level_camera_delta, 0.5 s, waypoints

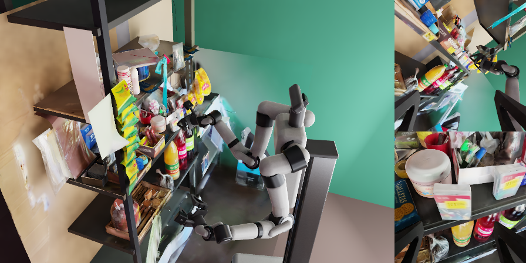R -76 1117 1730, -67 47 58, 65 -1 76, 76. L -43 1161 1155, -43 -16 89, 57 -81 13, 81. Base. Camera 1197, 0 56 83, 100 0 0

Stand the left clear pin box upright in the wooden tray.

R461515531493500489499 L500500500500500500499 B500500500
